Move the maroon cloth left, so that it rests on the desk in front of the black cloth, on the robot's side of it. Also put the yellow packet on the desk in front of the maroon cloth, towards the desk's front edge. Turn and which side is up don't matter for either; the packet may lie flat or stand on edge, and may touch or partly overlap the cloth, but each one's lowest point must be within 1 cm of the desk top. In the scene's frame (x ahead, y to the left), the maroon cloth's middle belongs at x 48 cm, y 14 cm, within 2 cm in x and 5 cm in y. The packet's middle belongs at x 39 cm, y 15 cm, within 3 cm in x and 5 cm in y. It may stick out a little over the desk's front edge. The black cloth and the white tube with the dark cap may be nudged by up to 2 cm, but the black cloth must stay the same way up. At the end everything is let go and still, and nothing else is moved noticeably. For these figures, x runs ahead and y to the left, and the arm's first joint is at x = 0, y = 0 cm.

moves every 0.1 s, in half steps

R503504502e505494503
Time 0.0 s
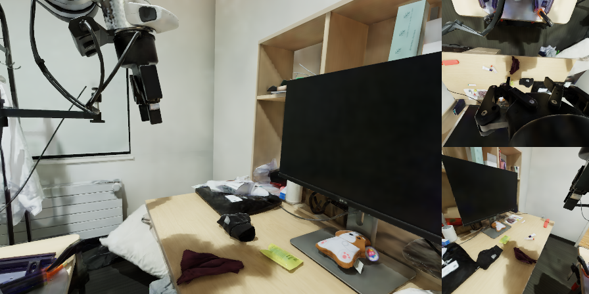C508 R465505367514598510451498587088e351438300

R516514508499502502500e520480513
R535532515498506503500e545460526
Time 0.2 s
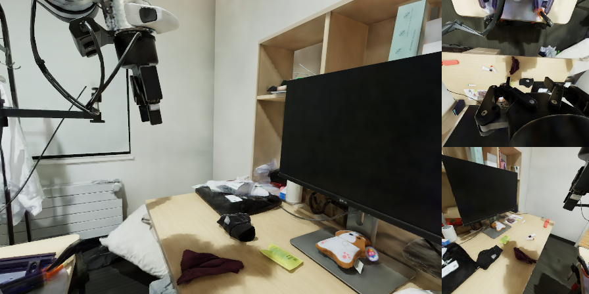C508 R465506367514599510451498587088e352437300

R560554525497508505500e577438543
R580582534496512507500e612418563
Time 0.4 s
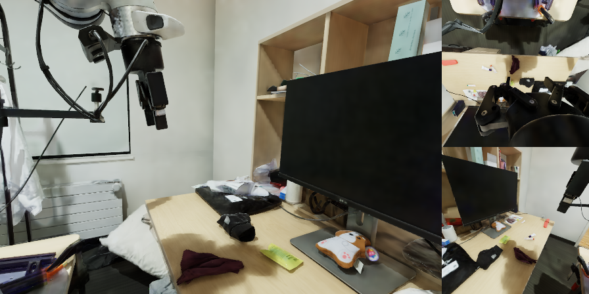C508 R468509369514599510452498588088e355434302

R594608538494514510500e645408581
R603634539493516512500e673408596
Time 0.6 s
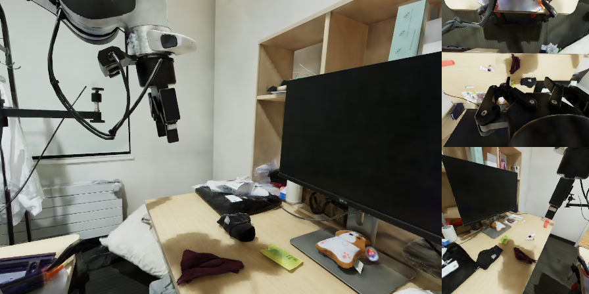C508 R474517371512599509455497589088e363428307

R607654536492518514500e698418610
R606670531489518514500e713436619
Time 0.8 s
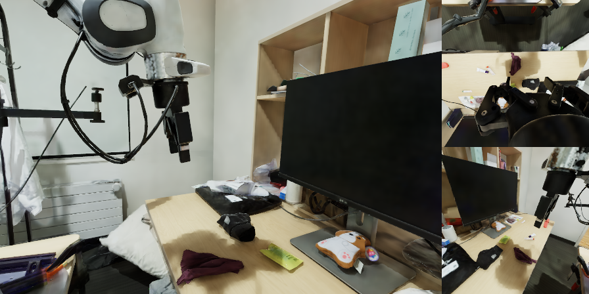C508 R479528374510599508459497591088e375423313

R597680525489518514500e721460622
R587688519490518513500e721484619
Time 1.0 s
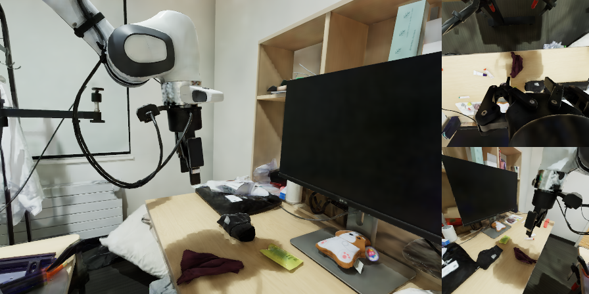C508 R485541376506600506463497593088e389419321

R571686514491516511500e709506611
R557676507491514511500e690524600
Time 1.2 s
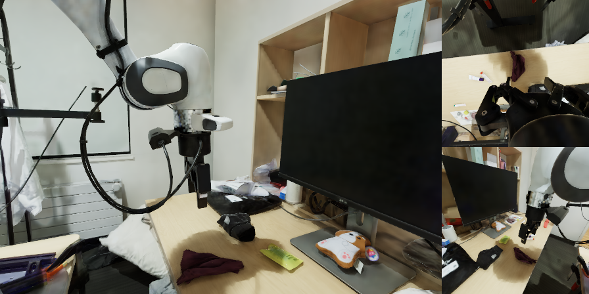C508 R488555377503600504466498594088e403419329

R544654501493512507500e662536585
R535624501492510505500e629538566
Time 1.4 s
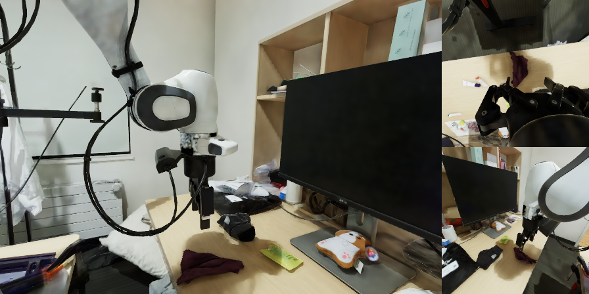C508 R489567377500600502469498595088e415421335

R529584499494508501500e588530543
R525544501e551520525
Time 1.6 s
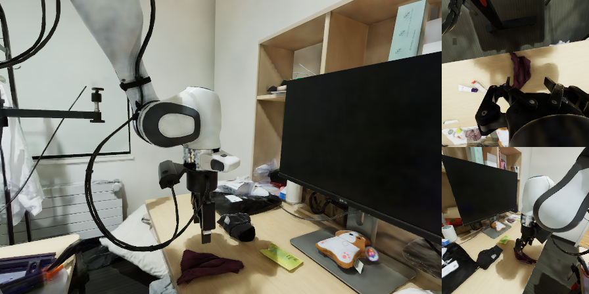C508 R490574377499600500470499596088e421424338

R522514502
R521498501
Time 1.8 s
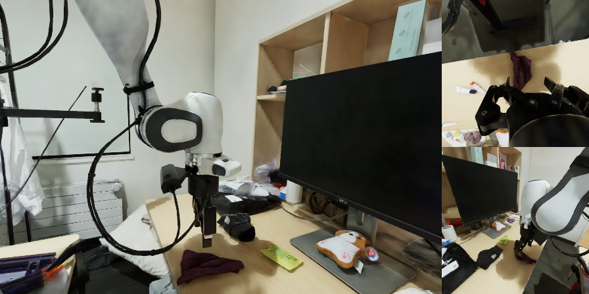C508 R491575377499600500471500596088e424425339

R517492499
R515494498
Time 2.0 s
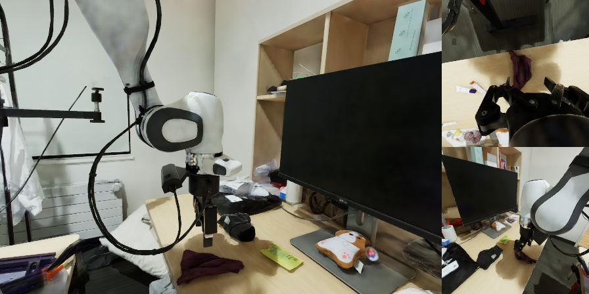C508 R491575377499600500471500596088e424425339

R514494497
R511496497
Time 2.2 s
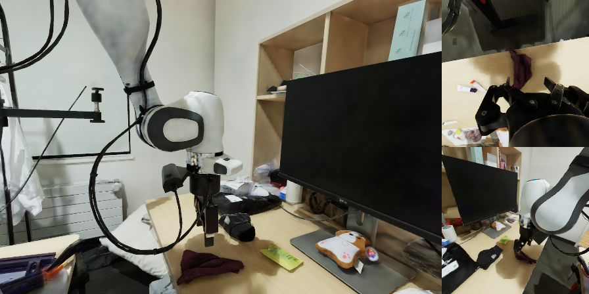C508 R492575377500600500471500596088e424425339

R508496498
hold
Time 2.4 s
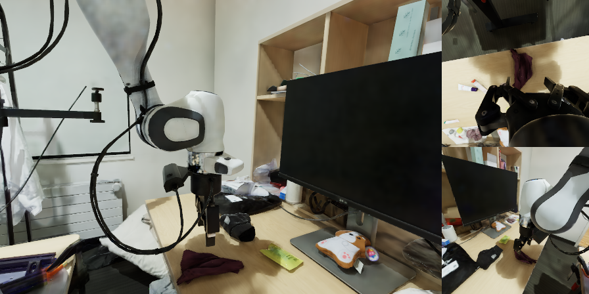C508 R493575377500600500472500596088e424425339

hold
hold
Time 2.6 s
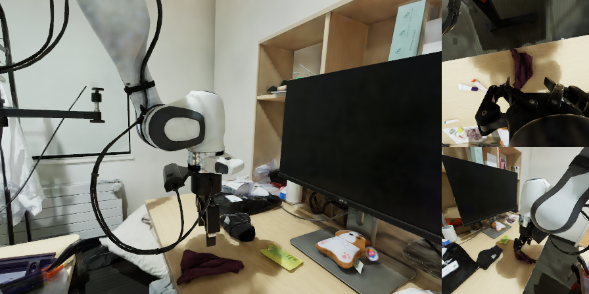C508 R493575377500600500472500596088e424425339

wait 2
R498522499
R499546497
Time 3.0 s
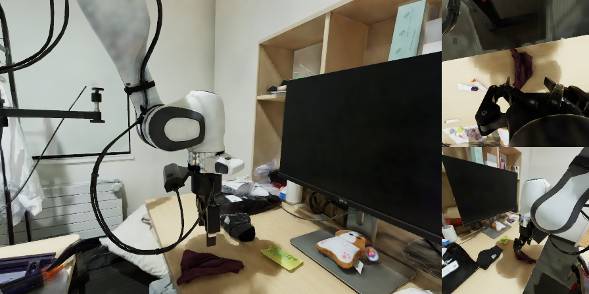C508 R493575377501600500472500596088e424425339

R499570494
R497588493
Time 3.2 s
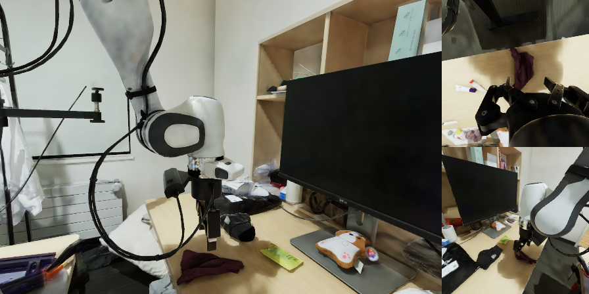C508 R493579377501600500472500596088e427426341

R497592493
R499586494
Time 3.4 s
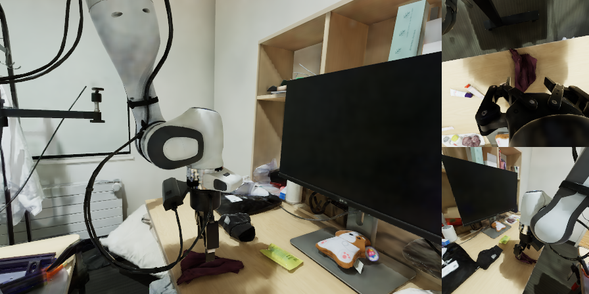C508 R492585376501600500472500596088e432429343

R502572497
R506560499
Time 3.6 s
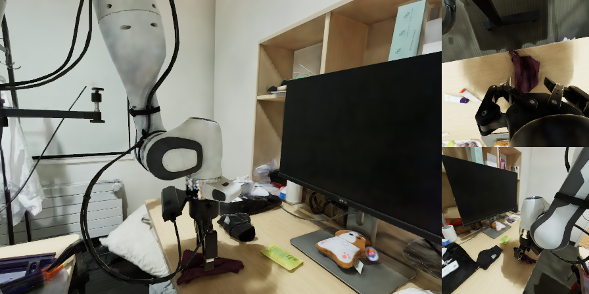C508 R492590376500600500471500596088e436431345

R508546498
R508536498
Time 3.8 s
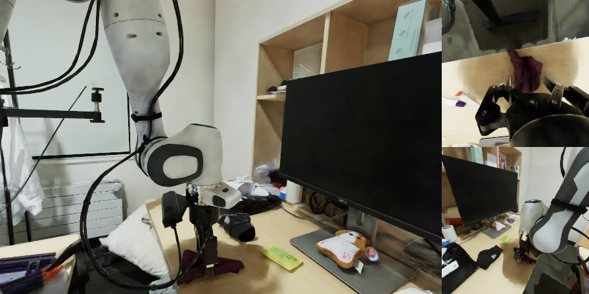C508 R492593376500600500472500596088e438433346

R508522498
R507514497
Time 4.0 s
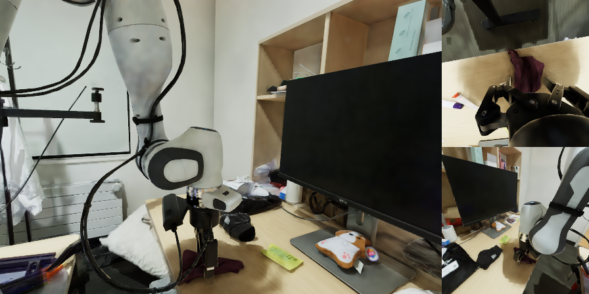C508 R492595376500600500472500596088e440434347

R507508497
R505506496
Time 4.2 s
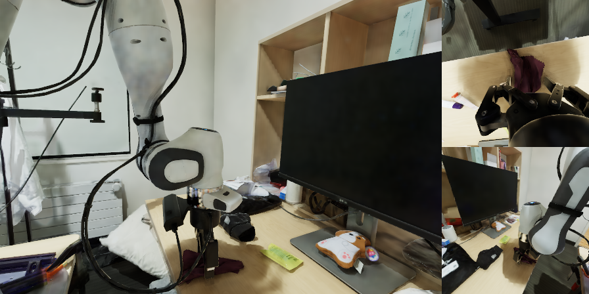C508 R493595377500600500472500596088e440435347

R505506496
R503506495
R503506495500502500479
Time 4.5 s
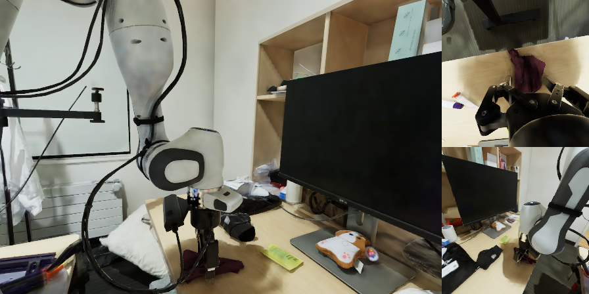C508 R493595376500600500472500596086e440435347

R502504497500500500479
R501502498500500500460
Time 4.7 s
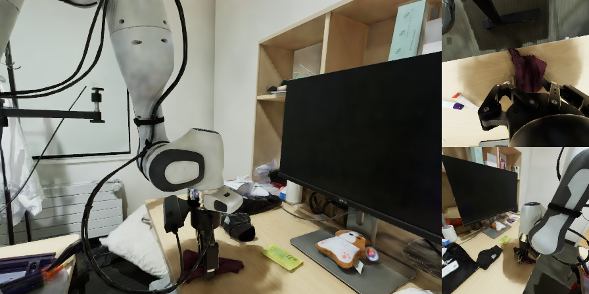C508 R493595376500600500472500596071e440435347

R500498500500500500470
R500494500500500500460
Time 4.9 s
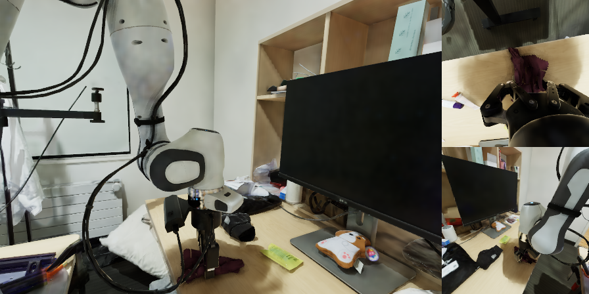C508 R493595376501600500472500596063e440435347

R497490498499500502461
R497484498499500502460
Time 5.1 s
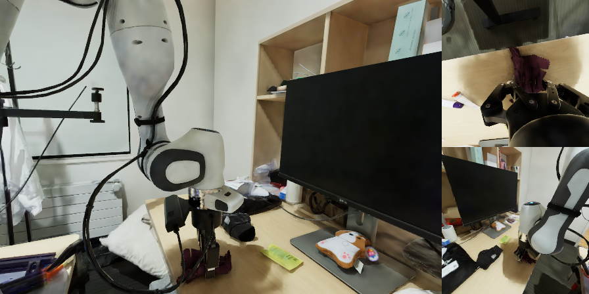C508 R494595376501600500472500596061e440435347

R495478497499500502460
R493460500
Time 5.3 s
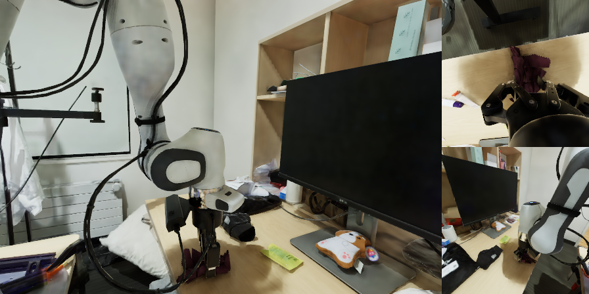C508 R494595376501600501472500596058e440435347

R491444504499500502460
R486428510498500503460
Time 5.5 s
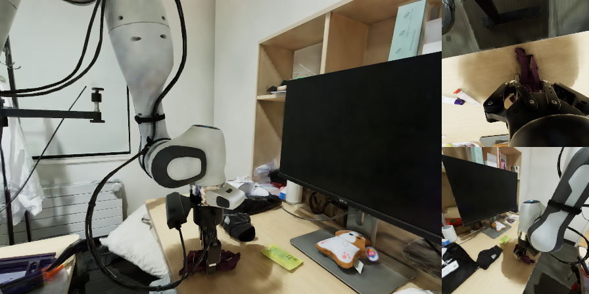C508 R495592377502600501472500596045e439434347

R482418517498500503460
R479434515498500503460
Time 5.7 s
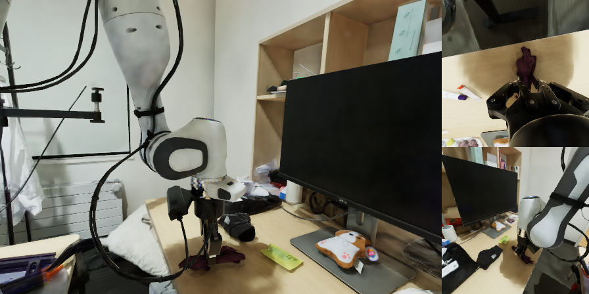C508 R495588378502600500472500596031e436432345

R478450510498500503468
R477468502500500504471
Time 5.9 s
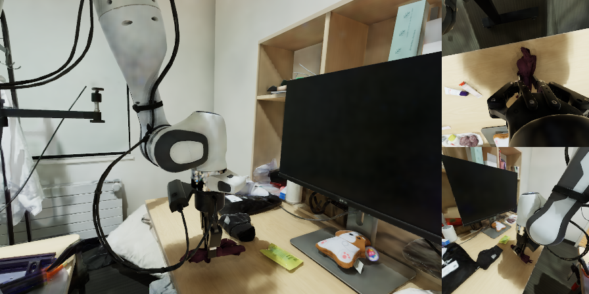C508 R496585379502600500472500596029e434430345

R476480497500500504471
R477484495500500504471
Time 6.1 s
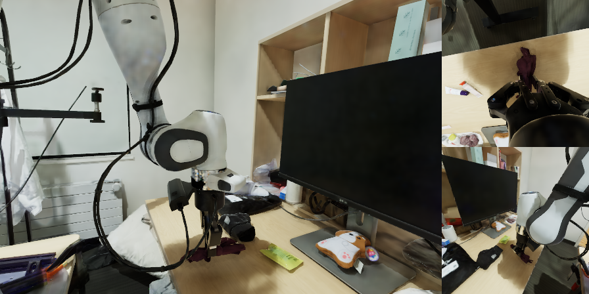C508 R495585379502600500472500596028e433430345

R477484495
R479484496
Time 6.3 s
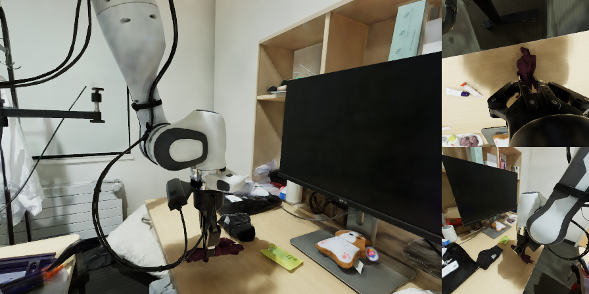C508 R494585379501600500472500596028e433429344

R484484499
R490490501
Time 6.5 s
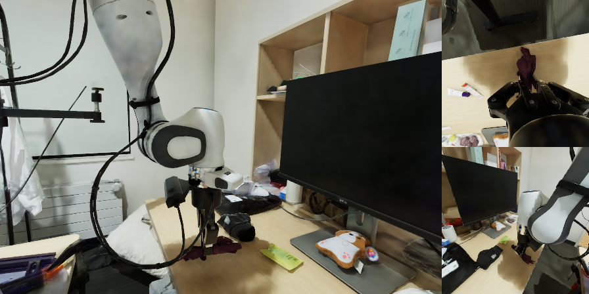C508 R493583379500600500472500596028e431429344

R496494500
hold
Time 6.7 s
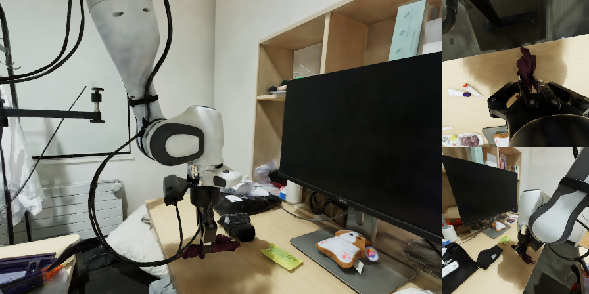C508 R492582379500600500472500596028e430428343

R503504499
R504506500
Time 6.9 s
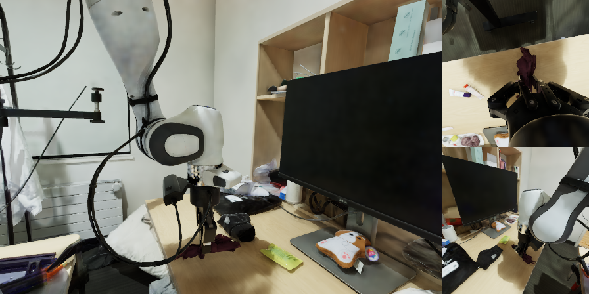C508 R492582379500600500473500596028e430428343

R504506500
R503506502
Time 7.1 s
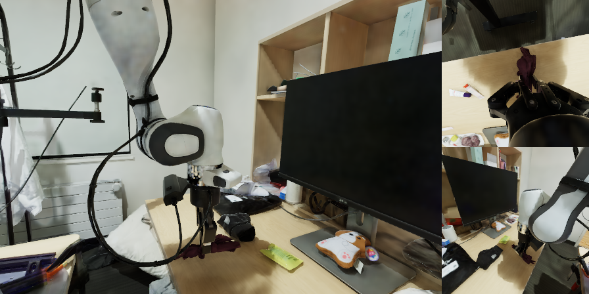C508 R492582379500600500473500596028e430428343

R503506502
R503506502
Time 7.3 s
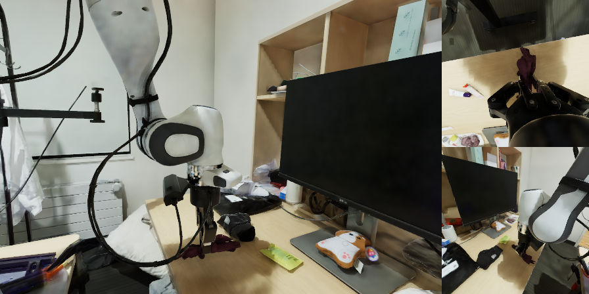C508 R492582379500600500472500596028e430428343

R503504502
R503504502
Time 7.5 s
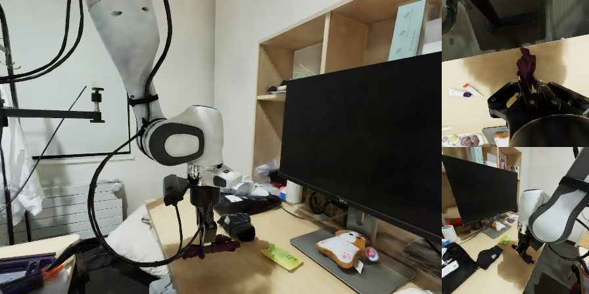C508 R492582379500600500472500596027e430428343

R503504502
R503504502
R503504502
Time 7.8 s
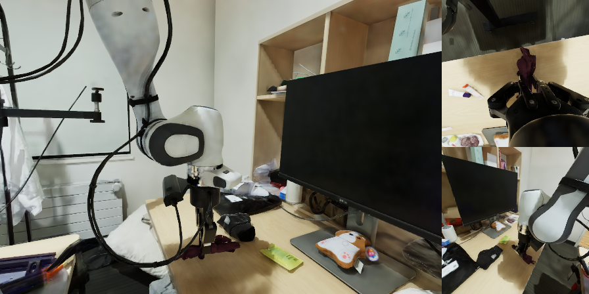C508 R492583378500600500472500596027e430428343

R505502503
R505502503
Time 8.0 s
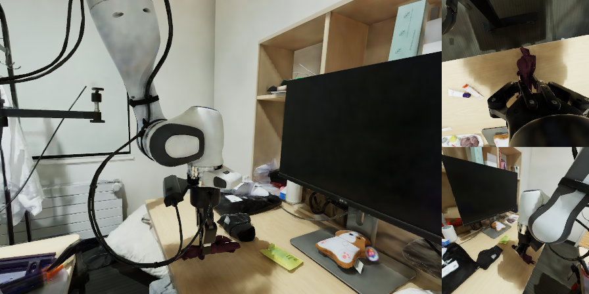C508 R492583379500600500472500596027e430428343

R503500502
hold
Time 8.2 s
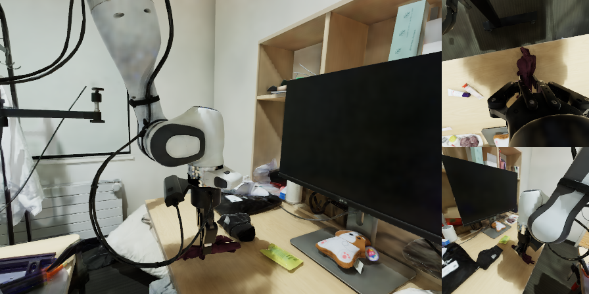C508 R492583379500600500472500596027e431428343

hold
R501498510500514500490
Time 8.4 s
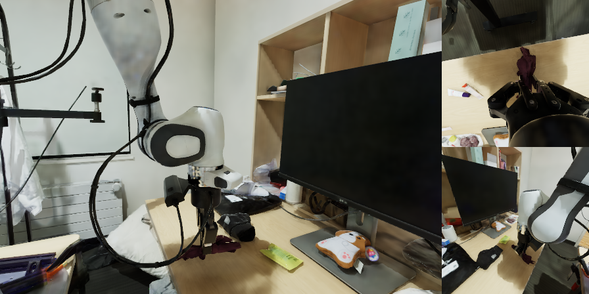C508 R493583379500600500472500596027e431428343

R502496520500526500490
R500494531498542499490
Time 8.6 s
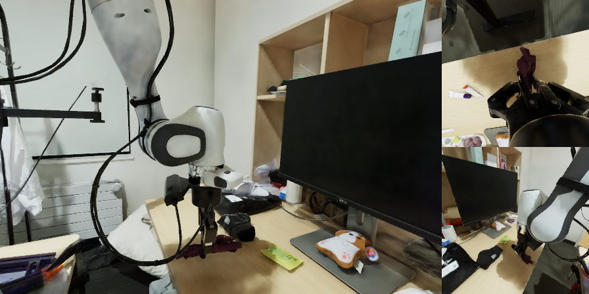C508 R493583380500600501478499598027e431428344

R497492538498550499490
R495492539497554501490
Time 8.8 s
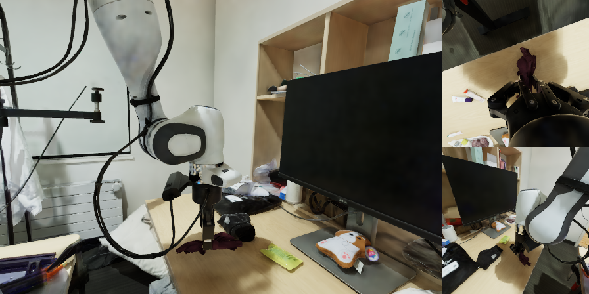C508 R493582383501600501490499599027e430429345

R497492536496556502490
R497494531498558503490
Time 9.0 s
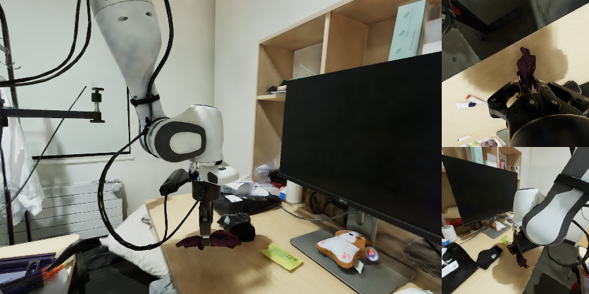C508 R493582386501600501503499600027e430429346

R498494529496558502490
R497496527496558502490
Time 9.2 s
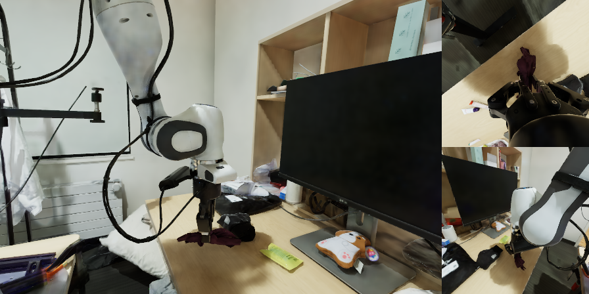C508 R493581389501600501517499599027e430429347

R497498527496558502490
R496498533497558501490
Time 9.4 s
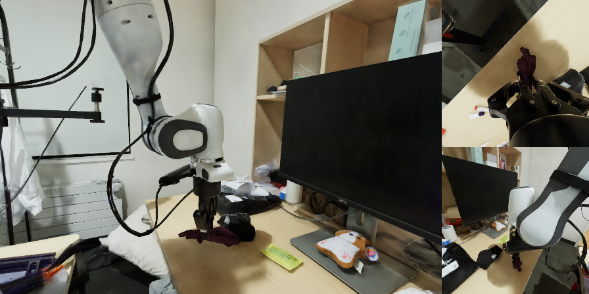C508 R493581391501600501530499595027e429429348

R494498536497558501490
R492500540496558502490
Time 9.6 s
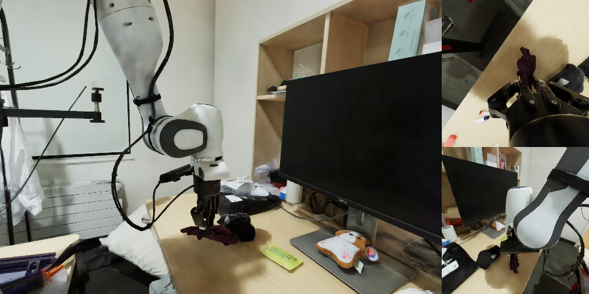C508 R492581394501600501543498590027e429430350

R490502539496558502490
R491506537496558502490
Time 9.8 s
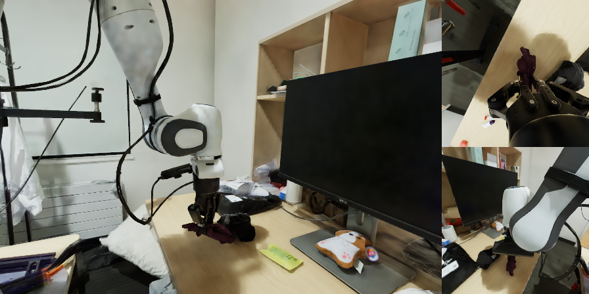C508 R492581398501600501555498583027e429430351

R490508534496560502490
R490512531496560502490
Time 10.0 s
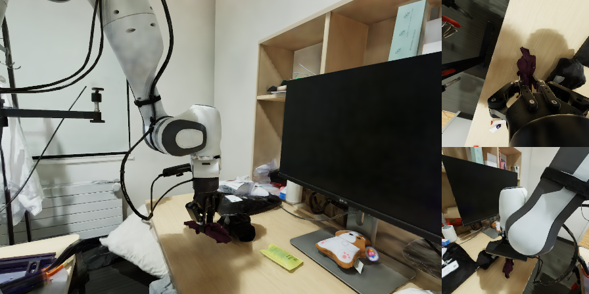C508 R491581401501600502566498575027e429431353

R489514529496558502490
R491518525496558502490
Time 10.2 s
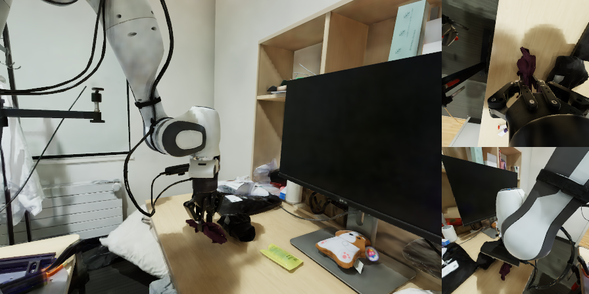C508 R490582403500600502576499565027e429432355

R492520524496558502490
R493532522496544502490
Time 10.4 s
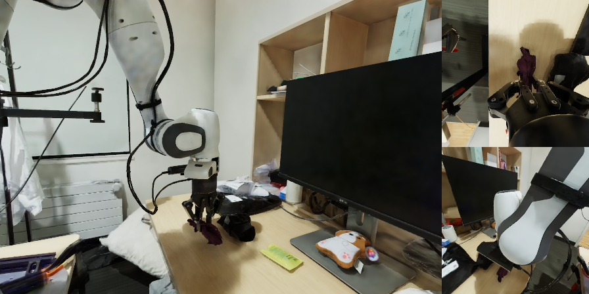C508 R489584405500600501584499554027e429433357

R494540525497532501490
R496546521496520500490
